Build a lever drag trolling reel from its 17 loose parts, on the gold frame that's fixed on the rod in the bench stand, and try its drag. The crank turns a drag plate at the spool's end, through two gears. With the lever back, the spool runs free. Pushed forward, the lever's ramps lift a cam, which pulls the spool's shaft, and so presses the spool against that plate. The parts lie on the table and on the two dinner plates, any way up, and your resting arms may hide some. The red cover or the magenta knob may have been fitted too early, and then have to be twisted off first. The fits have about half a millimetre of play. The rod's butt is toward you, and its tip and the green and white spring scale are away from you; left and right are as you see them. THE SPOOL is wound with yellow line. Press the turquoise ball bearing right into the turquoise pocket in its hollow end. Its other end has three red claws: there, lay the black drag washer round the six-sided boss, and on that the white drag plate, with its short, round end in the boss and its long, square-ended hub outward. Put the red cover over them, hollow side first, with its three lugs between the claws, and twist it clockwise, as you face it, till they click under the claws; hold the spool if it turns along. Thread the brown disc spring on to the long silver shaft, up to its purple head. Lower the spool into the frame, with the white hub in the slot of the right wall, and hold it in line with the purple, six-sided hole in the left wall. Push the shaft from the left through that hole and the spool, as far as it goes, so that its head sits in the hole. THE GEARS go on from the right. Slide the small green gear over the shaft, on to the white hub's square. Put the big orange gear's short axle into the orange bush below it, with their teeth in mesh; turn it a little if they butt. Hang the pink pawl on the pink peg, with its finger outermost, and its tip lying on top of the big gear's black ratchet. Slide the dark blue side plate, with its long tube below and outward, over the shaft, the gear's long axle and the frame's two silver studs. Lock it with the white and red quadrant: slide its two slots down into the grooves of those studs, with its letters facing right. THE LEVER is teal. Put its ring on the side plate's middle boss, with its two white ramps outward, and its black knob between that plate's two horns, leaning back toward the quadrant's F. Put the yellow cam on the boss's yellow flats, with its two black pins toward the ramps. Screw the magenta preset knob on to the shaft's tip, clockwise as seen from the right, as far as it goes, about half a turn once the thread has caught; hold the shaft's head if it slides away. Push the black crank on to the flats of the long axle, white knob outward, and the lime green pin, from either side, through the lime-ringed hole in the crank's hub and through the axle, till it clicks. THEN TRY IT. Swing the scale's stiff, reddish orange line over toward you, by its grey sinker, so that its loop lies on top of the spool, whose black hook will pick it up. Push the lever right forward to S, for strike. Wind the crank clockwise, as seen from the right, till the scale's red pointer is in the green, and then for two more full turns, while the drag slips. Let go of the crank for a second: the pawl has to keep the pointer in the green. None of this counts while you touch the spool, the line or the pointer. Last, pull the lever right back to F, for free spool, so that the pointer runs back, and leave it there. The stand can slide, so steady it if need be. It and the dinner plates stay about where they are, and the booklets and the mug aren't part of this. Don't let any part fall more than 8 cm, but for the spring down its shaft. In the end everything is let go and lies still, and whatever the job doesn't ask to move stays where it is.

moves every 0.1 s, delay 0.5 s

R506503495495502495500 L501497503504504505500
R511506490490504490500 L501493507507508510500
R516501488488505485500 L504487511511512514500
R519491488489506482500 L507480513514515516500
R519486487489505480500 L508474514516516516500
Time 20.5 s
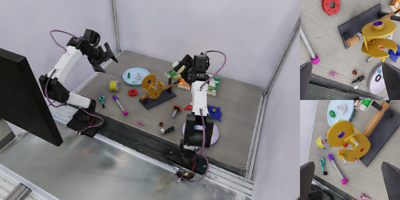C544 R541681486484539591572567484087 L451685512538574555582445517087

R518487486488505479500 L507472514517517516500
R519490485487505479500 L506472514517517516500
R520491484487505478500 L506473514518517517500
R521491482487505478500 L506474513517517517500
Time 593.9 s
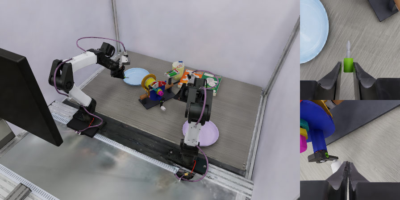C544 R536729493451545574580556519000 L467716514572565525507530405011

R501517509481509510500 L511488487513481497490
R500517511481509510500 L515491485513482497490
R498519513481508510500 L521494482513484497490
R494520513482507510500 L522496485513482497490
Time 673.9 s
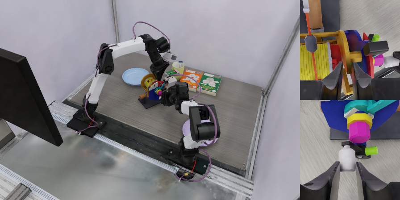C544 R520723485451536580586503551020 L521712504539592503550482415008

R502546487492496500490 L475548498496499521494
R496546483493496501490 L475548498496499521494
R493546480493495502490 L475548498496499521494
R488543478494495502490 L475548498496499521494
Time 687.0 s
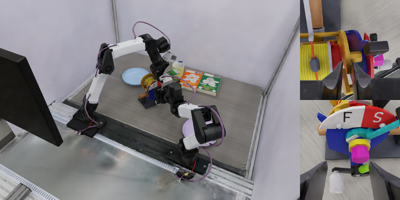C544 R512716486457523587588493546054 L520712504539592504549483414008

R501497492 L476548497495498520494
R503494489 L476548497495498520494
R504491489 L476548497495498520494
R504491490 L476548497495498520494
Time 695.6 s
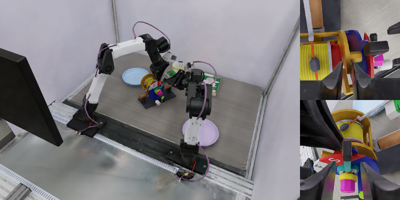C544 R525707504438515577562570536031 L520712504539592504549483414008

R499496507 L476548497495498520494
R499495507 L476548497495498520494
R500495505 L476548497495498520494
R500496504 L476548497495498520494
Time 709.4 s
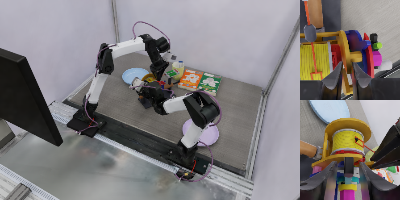C544 R496707493463514592558426534028 L520712504539592504549483414008

L504499505
L507498508503498498500
L507498508503498498500
L507498508503498498500
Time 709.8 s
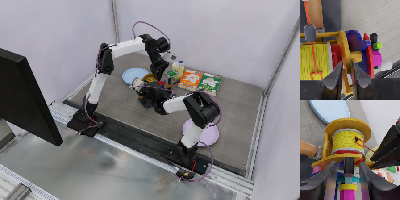C544 R496707493463514592558426535028 L519712502536593502548483414019

L507497508503498498500
L507498508503498498500
L506499507503498498500
L504502504
L502503502
L500503500
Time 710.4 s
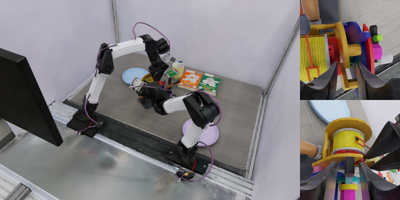C544 R496708493463515592558426535028 L518712502536593501548482414020

L499503500
hold
hold
L499501498
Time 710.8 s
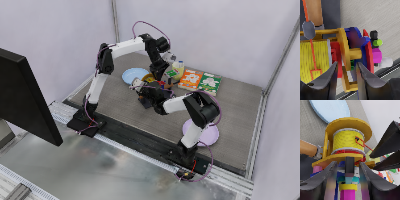C544 R496708493463515592558426535028 L520711504538592504548484414020

L499501498
L499501499
hold
hold
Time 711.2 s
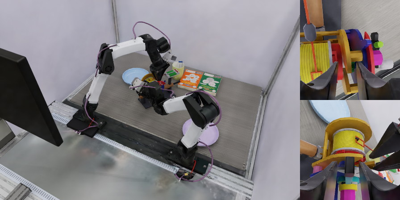C544 R496708493463515592558426535028 L520712504538592504549484414020

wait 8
R504499490 L498492499
R508499482500501499500 L497485499499500501500
R511499477 L497479498
R510501478 L498479499
R510505480 L497481498
R509509483498501498500 L497485498
R510510482497501497500 L499486499
R509508483498501498500 L499487499
R508507484 L498487498500500500500
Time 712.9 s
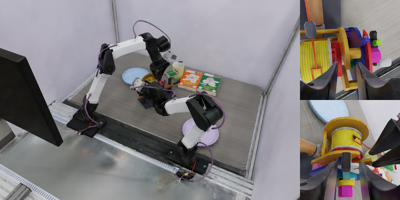C544 R497704489462512592558426534028 L520708504538593504549484414020

R508509485 L498487498
R508511485498502498500 L498486498
R508510487 L499487500
R507510489 L499490500
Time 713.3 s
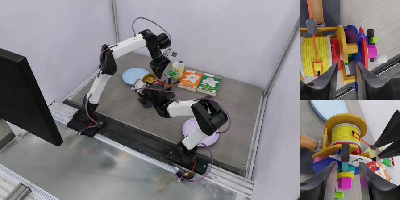C544 R498704486462513592558426534028 L521705504537593504549484414020

R506510492 L497494499
R506511494 L497495499
R505511494 L498495499
R505511494 L499495499
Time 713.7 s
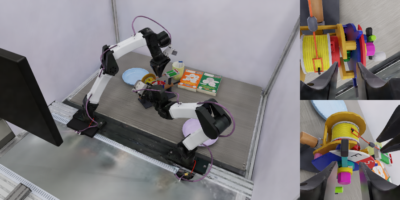C544 R499703483462513592558426534028 L521702504538592504549484414020

R505511494 L500495499
R504509495 L499497500
R502504497
hold
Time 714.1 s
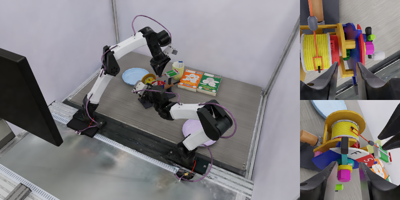C544 R499703482463513592558426534028 L520702504537593504549484414020

hold
hold
hold
hold
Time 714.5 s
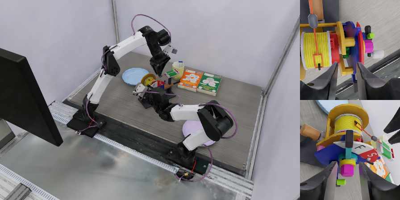C544 R501706481464515592557425534028 L520701504537593504549484414020

hold
hold
hold
hold
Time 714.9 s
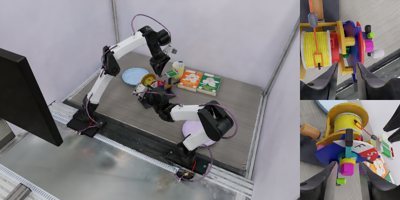C544 R501706481464515592557425534028 L520701504537593504549484414020

hold
hold
hold
hold
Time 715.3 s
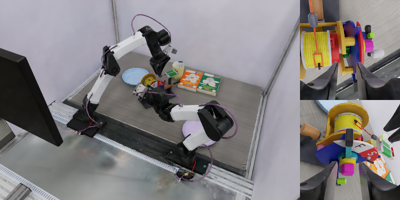C544 R501706481464515592557425534028 L520701504537593504549484414020

hold
hold
hold
hold
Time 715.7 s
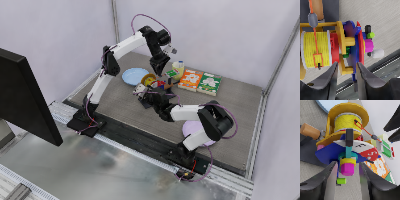C544 R501706481464515592557425534028 L520701504537593504549484414020

done
